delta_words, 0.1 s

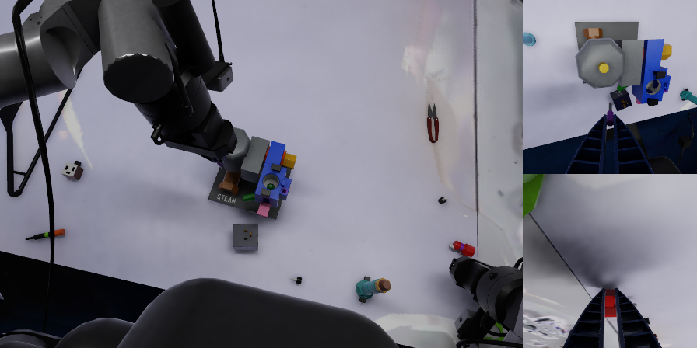R 422 756 94, 16 93 34, -91 0 42, 12. L -78 562 249, 21 98 -6, 93 -22 -28, 8. Camera 776, 0 93 37, 100 0 0

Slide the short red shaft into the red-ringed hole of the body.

R up 2 away 1 tipaway 0 close 12 L right 0 close 8
